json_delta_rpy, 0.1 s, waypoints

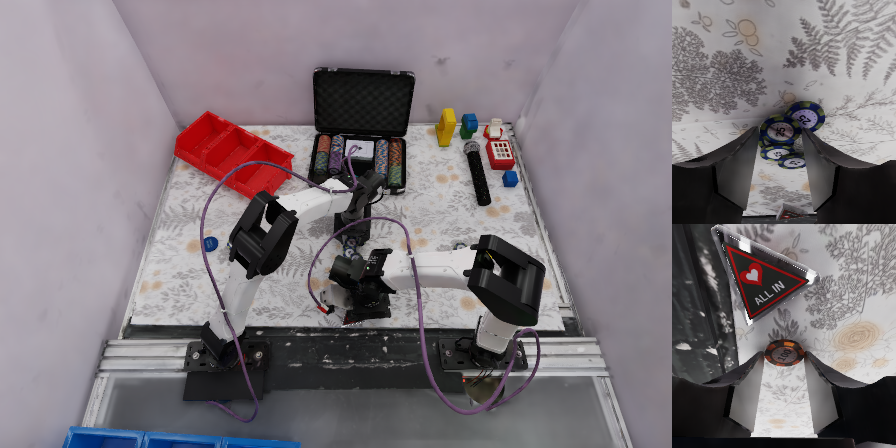R 115 -61 14, -1 9 -100, 99 13 0, 39. L 312 -2 18, 21 -2 -98, -8 -100 1, 44. Camera -184 24 935, 51 2 -86, 0 -100 -2

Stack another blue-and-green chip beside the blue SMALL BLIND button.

{"right": {"position": {"x": -0.6, "y": 0.0, "z": 0.3}, "rotation": {"roll": 0.0, "pitch": -0.1, "yaw": -0.2}, "grip": 0.54}, "left": {"rotation": {"roll": 0.6, "pitch": -0.2, "yaw": 0.1}, "grip": 0.30}}
